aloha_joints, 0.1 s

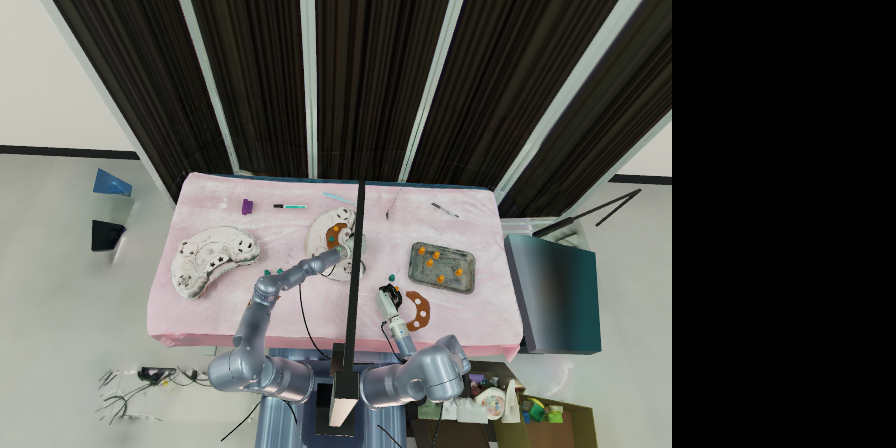R joints 23 -121 -7 -48 -81 83 -101, 383 -216 22, 67 -48 -56, 57 82 0, 16, tips -18 97 114, -36 115 137, -40 79 98, -50 82 79, -68 78 74. L joints -77 -118 -42 -33 45 -2 111, 544 -23 49, 45 39 -80, 32 -91 -26, 83, tips -8 73 134, 4 146 142, 15 78 86, 28 81 72, 46 79 68. Camera -146 24 1382, 51 0 -86, 4 -100 3
[-1.347, -2.055, -0.733, -0.569, 0.786, -0.026, 1.946, 0.80, -0.008, 0.073, 0.134, 0.004, 0.146, 0.142, 0.015, 0.078, 0.086, 0.028, 0.081, 0.072, 0.046, 0.079, 0.068, 0.404, -2.116, -0.126, -0.839, -1.411, 1.444, -1.765, 0.15, -0.018, 0.097, 0.114, -0.036, 0.115, 0.137, -0.040, 0.079, 0.098, -0.050, 0.082, 0.079, -0.068, 0.078, 0.074]

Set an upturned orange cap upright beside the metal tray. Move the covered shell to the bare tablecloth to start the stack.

[-1.345, -2.057, -0.735, -0.565, 0.787, -0.030, 1.945, 0.64, -0.008, 0.073, 0.134, 0.004, 0.146, 0.142, 0.015, 0.078, 0.086, 0.028, 0.081, 0.072, 0.046, 0.079, 0.068, 0.404, -2.116, -0.126, -0.839, -1.412, 1.444, -1.765, 0.08, -0.018, 0.097, 0.114, -0.036, 0.116, 0.137, -0.040, 0.079, 0.098, -0.051, 0.082, 0.079, -0.068, 0.078, 0.074]
